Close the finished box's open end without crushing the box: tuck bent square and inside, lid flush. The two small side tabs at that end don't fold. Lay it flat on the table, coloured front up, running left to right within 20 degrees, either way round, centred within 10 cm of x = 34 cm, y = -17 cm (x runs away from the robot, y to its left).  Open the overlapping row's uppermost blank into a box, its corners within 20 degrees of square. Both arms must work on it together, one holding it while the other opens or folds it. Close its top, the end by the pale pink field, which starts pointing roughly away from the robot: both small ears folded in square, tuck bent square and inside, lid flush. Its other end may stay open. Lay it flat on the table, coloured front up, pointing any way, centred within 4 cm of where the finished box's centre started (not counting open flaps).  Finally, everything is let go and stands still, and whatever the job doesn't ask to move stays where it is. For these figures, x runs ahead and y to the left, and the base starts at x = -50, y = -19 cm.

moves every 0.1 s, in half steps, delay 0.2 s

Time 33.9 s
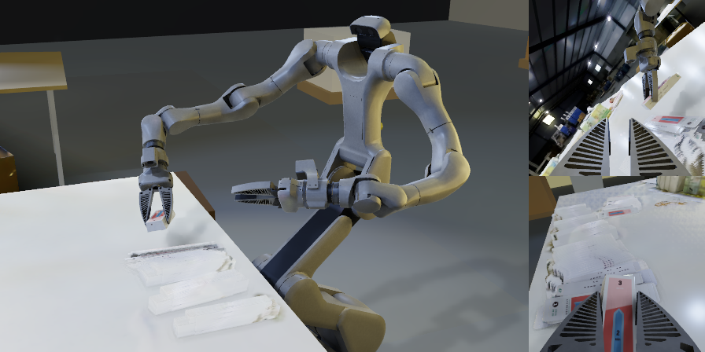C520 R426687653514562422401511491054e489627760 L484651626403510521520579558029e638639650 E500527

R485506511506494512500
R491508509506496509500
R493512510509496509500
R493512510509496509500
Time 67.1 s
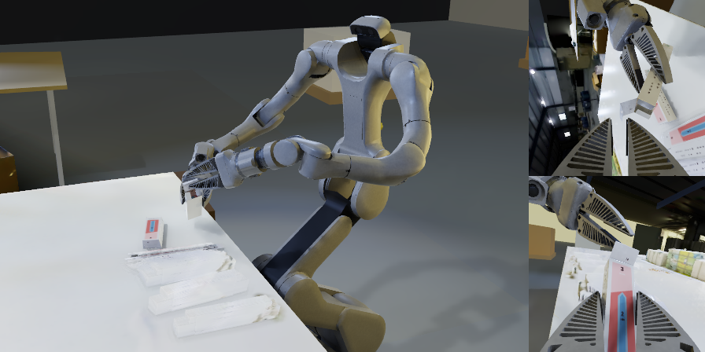C520 R450678670501512401401484498054e513653810 L450656660416539538531592475021e603630637 E500527

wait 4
L525492513504500501500
L550482526507500500500
L544490525507502500500
L506492529495504496479
L479478536485504494479
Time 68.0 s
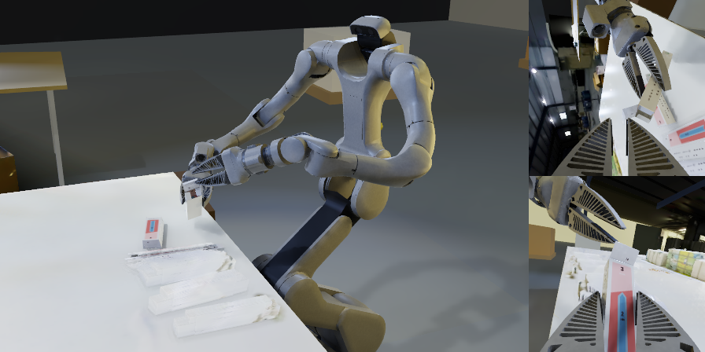C520 R450678670501512401401484498054e513653810 L455654663416538539531592477021e606631637 E500527

L474486550485504497500
L478510554488504499500
L496520529
L506510499
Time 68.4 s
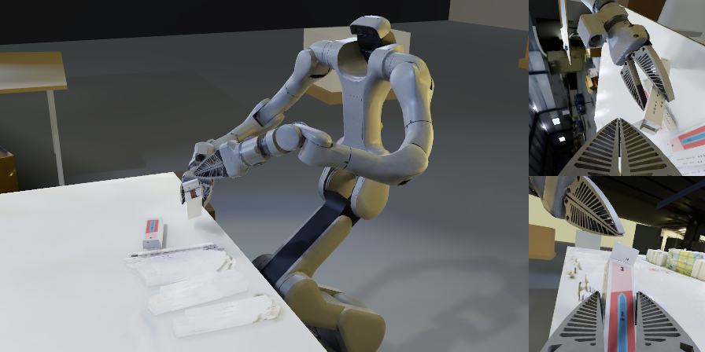C520 R450678670501512401401484498054e513653810 L453655670419545538534588468000e604631637 E500527

L511508481
L515510476
L515514479
L517520483
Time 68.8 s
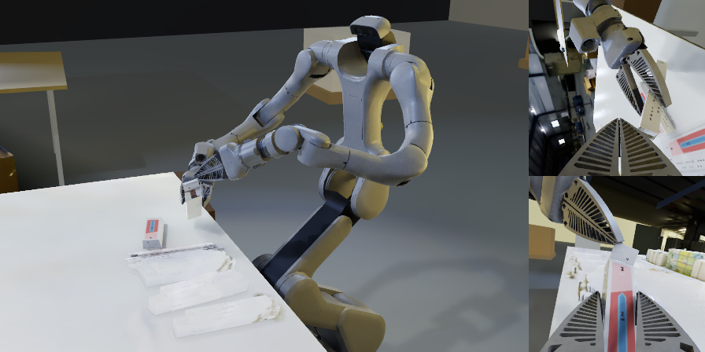C520 R450678670501512401401484498054e513653810 L454657670419546537534588466000e604631638 E500527

L508506476
L496488465
L474480461
L459488468497500500500
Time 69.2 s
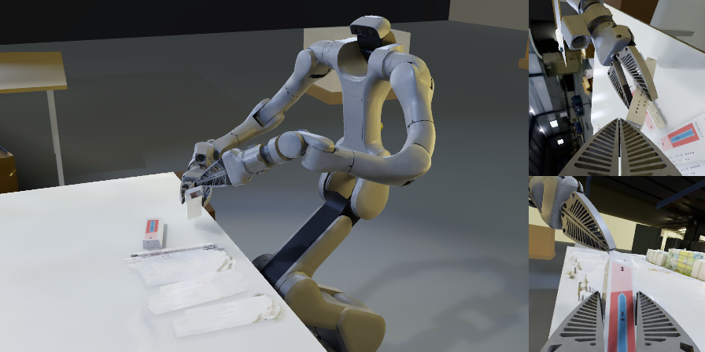C520 R450678670500512401401484498054e513653810 L456660666420546537535587466000e605630637 E500527

L469494485
L488494496
L502510501
L508522499
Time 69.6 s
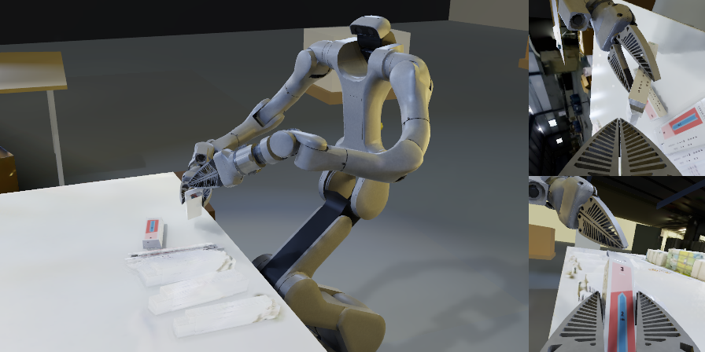C520 R450678670500512401401484498054e513653810 L451659660420547536535587465000e600627635 E500527

L512530501
L512530504
L510526507
L507522507
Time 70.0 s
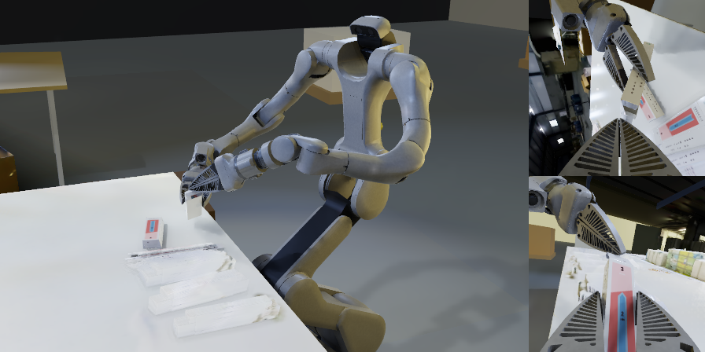C520 R450678670500512401401484498054e513653810 L451662660419547536535587465000e601627636 E500527

L503514510
L502512511
L502506511
L501502508
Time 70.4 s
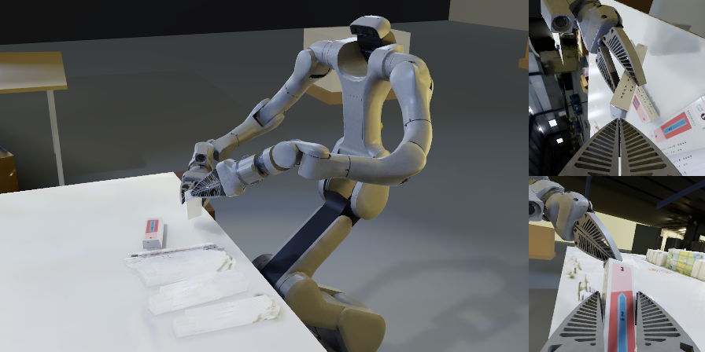C520 R450678670500512401401484498054e513653810 L452666660419547536535587465000e602629636 E500527

L514492498
L524486490
L525482489
L522488494
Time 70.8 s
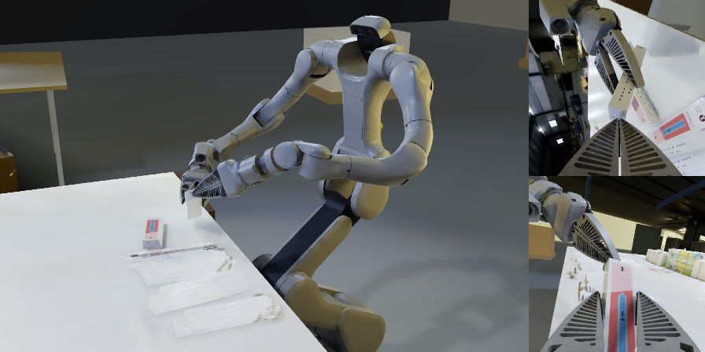C520 R450678670500512401401484498054e513653810 L454666660419547536535587465000e603629636 E500527

L520488497
L517490497
L516490499
L513490499
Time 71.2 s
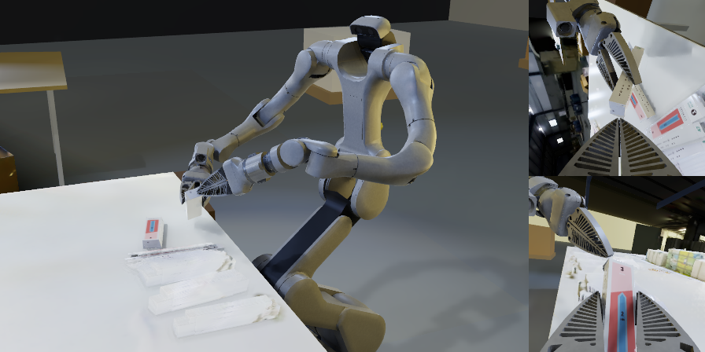C520 R450678670500512401401484498054e513653810 L457664658419547536535587465000e607628635 E500527

L513492499
L513490499
L510494503
L506496505
